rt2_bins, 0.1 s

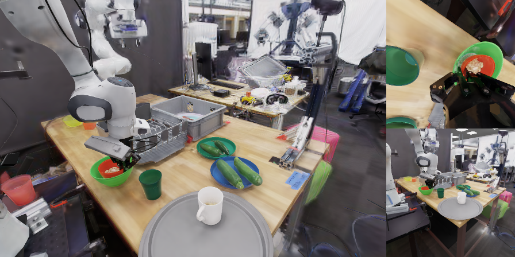R 345 114 55, -11 17 -98, -56 81 21, 13. Camera 235 -518 497, 51 74 -44, 81 -59 -5

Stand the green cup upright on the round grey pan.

0 128 128 130 128 128 128 217
